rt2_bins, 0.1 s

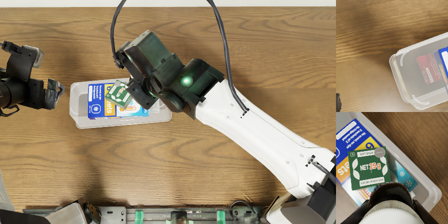R 327 103 238, 40 44 -80, 76 -65 3, 33. L 330 348 216, 53 -14 -83, -24 -97 1, 88. Camera 61 34 787, 33 0 -95, 0 -100 0

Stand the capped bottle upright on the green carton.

0 128 135 127 127 132 128 186 128 128 128 128 128 128 16
